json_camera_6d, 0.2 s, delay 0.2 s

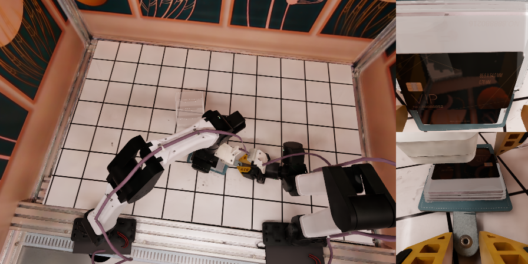R 152 115 870, -86 -11 50, 32 -87 37, 20. L 28 72 872, -10 34 94, -34 87 -35, 95. Camera 868, 1 -36 -93
{"right": {"position": [0.152, 0.115, 0.870], "rotation": [-0.398, -0.477, -0.783, 0.323, -0.872, 0.367], "gripper": 0.020}, "left": {"position": [0.028, 0.072, 0.872], "rotation": [0.934, 0.356, -0.029, -0.343, 0.872, -0.350], "gripper": 0.095}}

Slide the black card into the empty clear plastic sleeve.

{"right": {"position": [0.152, 0.115, 0.870], "rotation": [-0.398, -0.477, -0.783, 0.323, -0.872, 0.367], "gripper": 0.018}, "left": {"position": [0.030, 0.066, 0.860], "rotation": [0.935, 0.352, -0.035, -0.343, 0.876, -0.339], "gripper": 0.095}}
